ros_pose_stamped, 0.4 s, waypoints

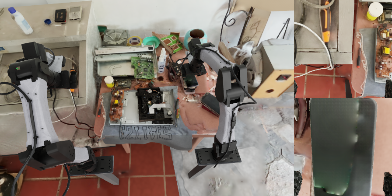R 444 -249 86, 19 2 -98, 8 -100 0, 87. L 274 357 310, 48 0 -88, 1 -100 0, 94. Camera -189 33 895, 53 -2 -85, -7 -100 -2
right_pose: {position: {x: 0.4443, y: -0.2487, z: 0.0858}, orientation: {x: -0.995, y: -0.040, z: -0.096, w: 0.004}}
right_gripper: {position: 0.0871}
left_pose: {position: {x: 0.2739, y: 0.3574, z: 0.3103}, orientation: {x: -0.969, y: -0.003, z: -0.248, w: 0.002}}
left_gripper: {position: 0.0939}

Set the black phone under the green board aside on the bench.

right_pose: {position: {x: 0.4483, y: -0.2456, z: 0.0696}, orientation: {x: -0.991, y: -0.053, z: -0.123, w: 0.009}}
right_gripper: {position: 0.0860}
